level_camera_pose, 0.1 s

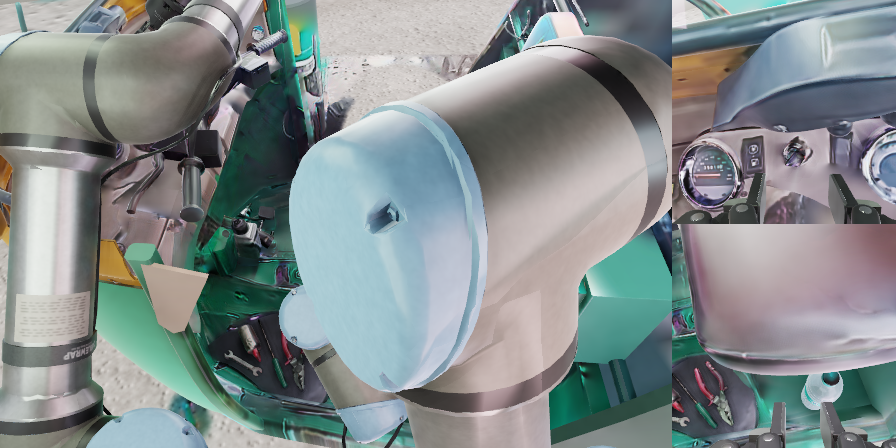R 2 740 452, 19 83 52, 94 0 -35, 26. L -449 477 917, -74 66 -11, 4 20 98, 45. Camera 840, -3 74 67, 100 5 0
R500685363519583552594500465026 L388619479426566489504520598045

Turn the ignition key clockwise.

done
